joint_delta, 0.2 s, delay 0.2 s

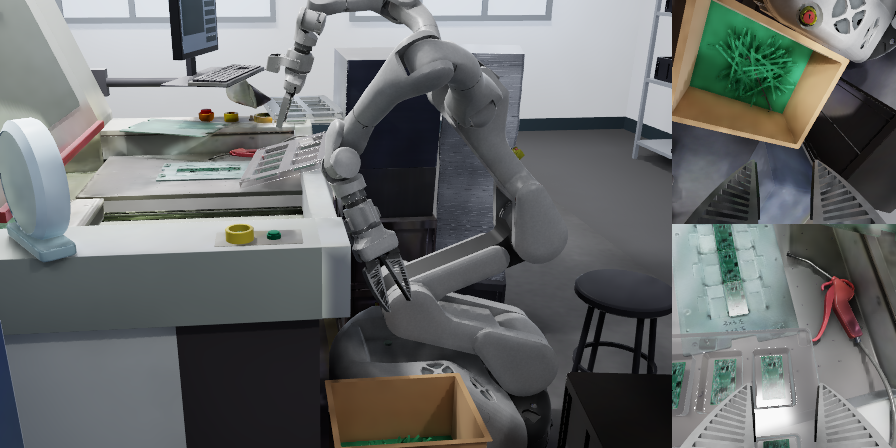R joints 127 -49 -174 -101 173 -58 -53, 460 -425 157, 28 -18 -94, -22 -97 12, 59. L joints -92 49 168 -131 -63 66 -40, 224 411 -96, -37 27 -89, -88 -41 23, 50. Camera 501 1786 599, -9 -93 -34, -100 10 0

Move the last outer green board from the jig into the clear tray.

done
